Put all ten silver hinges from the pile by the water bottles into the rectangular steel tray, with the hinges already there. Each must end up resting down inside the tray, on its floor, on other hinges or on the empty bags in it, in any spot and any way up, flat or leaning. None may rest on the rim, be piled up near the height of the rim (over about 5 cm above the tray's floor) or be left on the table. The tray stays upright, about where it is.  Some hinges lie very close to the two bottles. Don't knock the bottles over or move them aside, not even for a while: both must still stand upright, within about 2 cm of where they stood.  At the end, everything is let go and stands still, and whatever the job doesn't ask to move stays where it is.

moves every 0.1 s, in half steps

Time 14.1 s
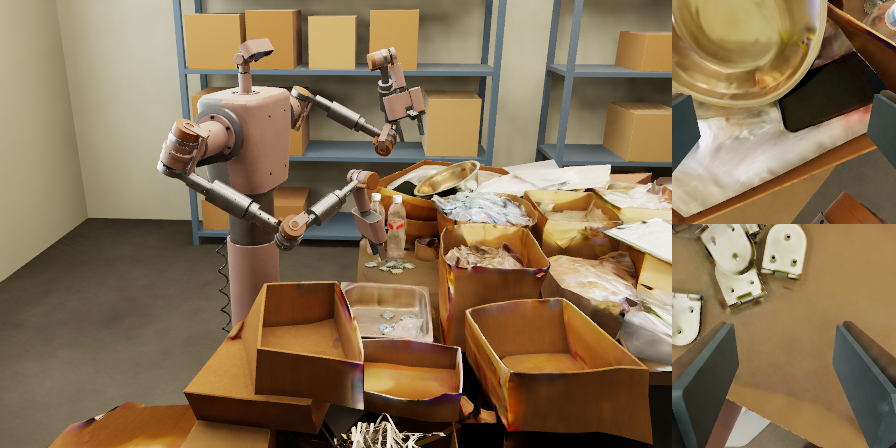C520 R541698723531594513542499409043e471653650 L573613795527596493413521455078e554617831

R471514618505512489500e498500564
R472508596505508491500e497500552
R478504571504504493500e498498538
R487502544e498498522
R494502517e499500509
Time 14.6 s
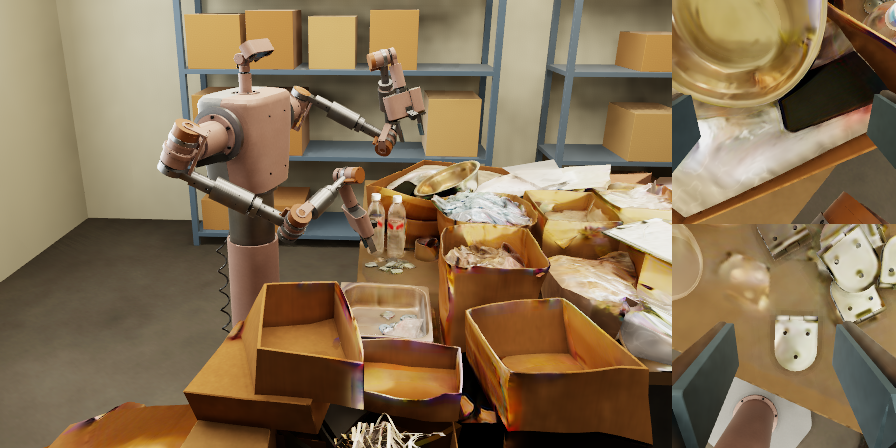C520 R535700742537592515536501407043e472651660 L573613795527596493413521455078e554617831

Re486514512
Re479524515
Re478524517
Re478524517
R507520497
R513540494
R513550494e467536515
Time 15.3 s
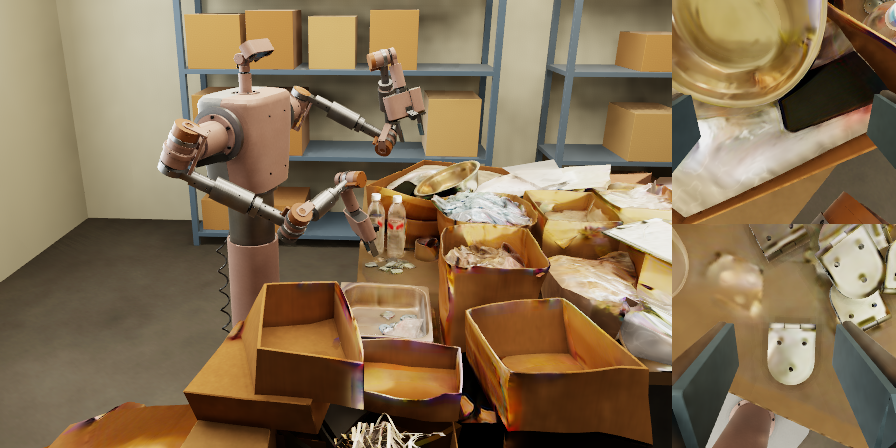C520 R537704742537592515536500407043e473651659 L573613795527596493413521455078e554617831

R510550495e464538518
R504546498e471530513
R500538500
R500524500
R498514499
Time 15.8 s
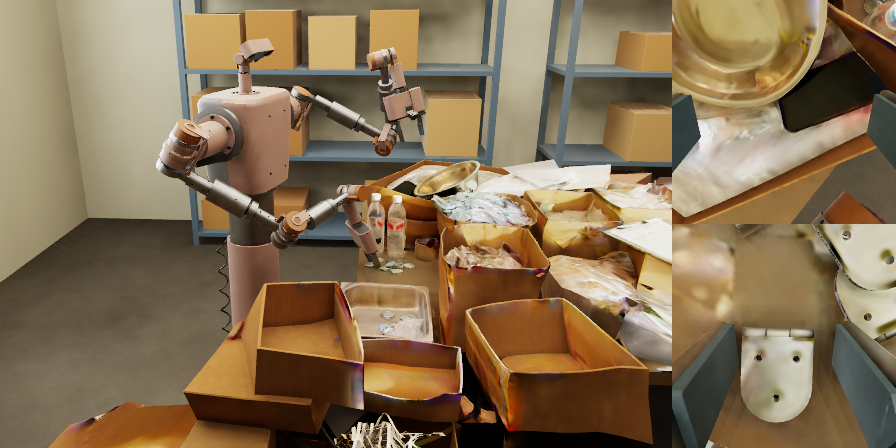C520 R539714741537592514536500407043e467656661 L573613795527596493413521455078e554617831

R500506500500502500460
R500504500500502500460
R497502501500500500470e490508505
R498502499500500500470e490510505
R497502501502500501470
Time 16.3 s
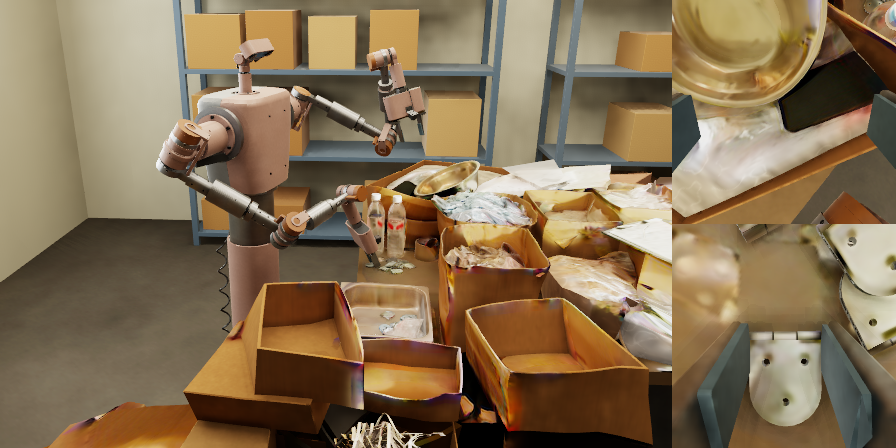C520 R539714741538591515535500406031e467656662 L573613795527596493413521455078e554617831

R498466496
R499430490
R503410469e502498489
R502406447e500502477
R500408434
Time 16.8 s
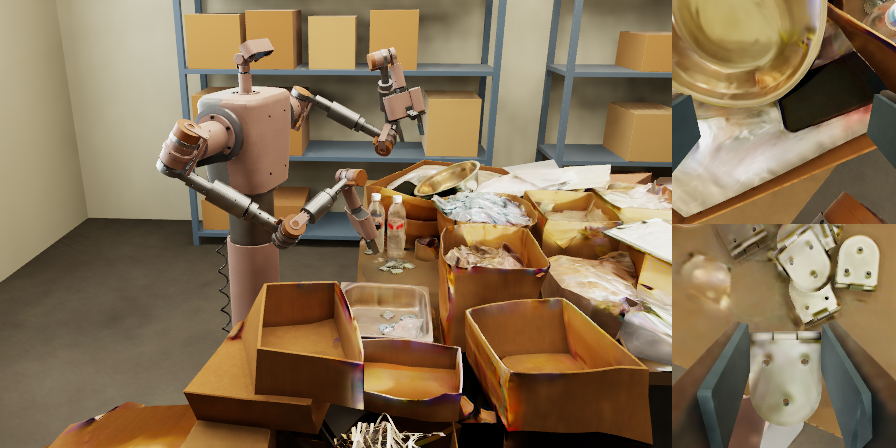C520 R538697733537592514535500406031e469655657 L573613795527596493413521455078e554617831

R500410430
R504446458
R506484487
hold
hold
R505500477e496504488
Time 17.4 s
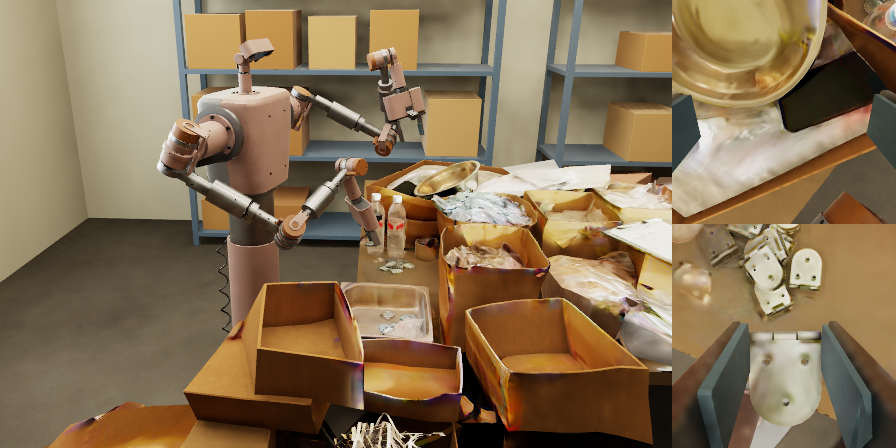C520 R538688726537592514535500406031e471653652 L573613795527596493413521455078e554617831

R509508424500500504490e491508450
R513514356497500510490e479512408
R511512296498502511490e463512372
R498504267499502509490e447510353
R485494262499500506490e435502353
